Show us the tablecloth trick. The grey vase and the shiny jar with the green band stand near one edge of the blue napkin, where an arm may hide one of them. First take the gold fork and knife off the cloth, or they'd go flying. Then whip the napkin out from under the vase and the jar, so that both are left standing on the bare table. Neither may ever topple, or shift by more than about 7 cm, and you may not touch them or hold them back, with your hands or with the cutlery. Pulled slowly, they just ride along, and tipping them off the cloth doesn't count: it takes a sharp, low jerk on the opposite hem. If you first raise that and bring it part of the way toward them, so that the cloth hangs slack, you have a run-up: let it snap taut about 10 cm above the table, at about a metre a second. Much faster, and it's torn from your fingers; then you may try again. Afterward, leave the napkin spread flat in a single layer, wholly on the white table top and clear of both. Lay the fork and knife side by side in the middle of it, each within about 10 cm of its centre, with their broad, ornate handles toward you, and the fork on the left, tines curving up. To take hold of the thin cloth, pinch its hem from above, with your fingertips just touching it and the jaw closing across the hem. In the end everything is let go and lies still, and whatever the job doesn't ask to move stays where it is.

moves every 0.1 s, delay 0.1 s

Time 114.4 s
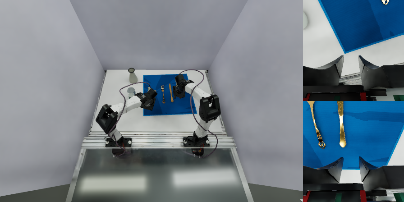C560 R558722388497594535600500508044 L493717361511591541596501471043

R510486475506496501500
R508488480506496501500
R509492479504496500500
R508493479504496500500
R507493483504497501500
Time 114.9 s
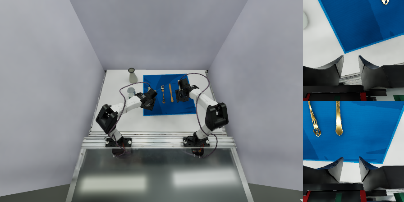C560 R562719378496592539599499512044 L493717361511591541596501471043

R506494486503497501500
R505495488503497501500
R505496488502497500500
R505497487502497500500
R504496487502498500500
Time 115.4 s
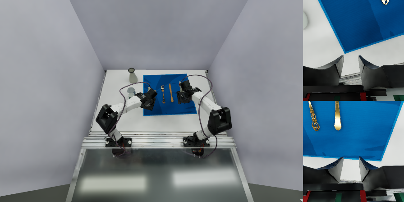C560 R563718374495591541599499513044 L493717361511591541596501471043

R504497489
R503497491
R502499493
R502499493
R502500493
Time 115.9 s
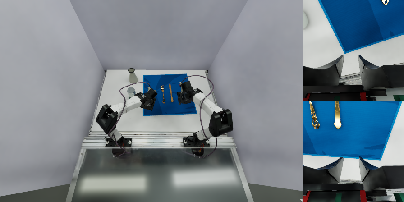C560 R564717373495590542599499514044 L493717361511591541596501471043

R502499493
R501499494
R500498497
hold
hold
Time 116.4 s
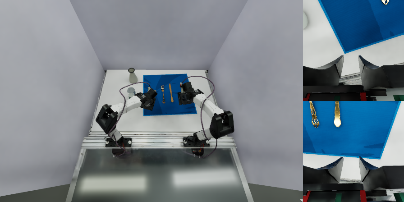C560 R564716371494590543599499515044 L493717361511591541596501471043

R500502499
hold
hold
hold
hold
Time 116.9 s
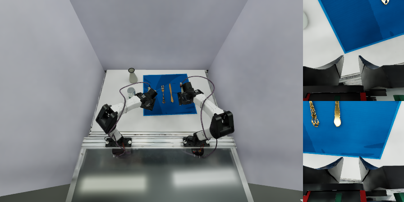C560 R564716371494590543599499515045 L493717361511591541596501471043

hold
hold
hold
hold
hold
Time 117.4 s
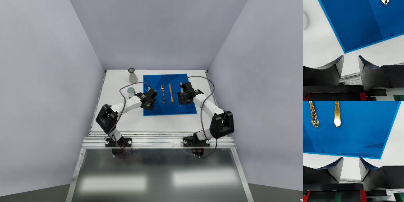C560 R564716371494590543599499515045 L493717361511591541596501471043

hold
hold
hold
hold
hold
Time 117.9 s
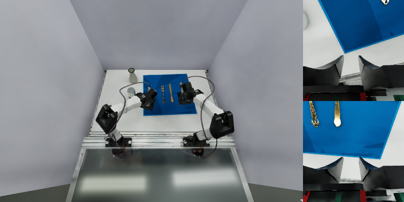C560 R564716371494590543599499515045 L493717361511591541596501471043

done
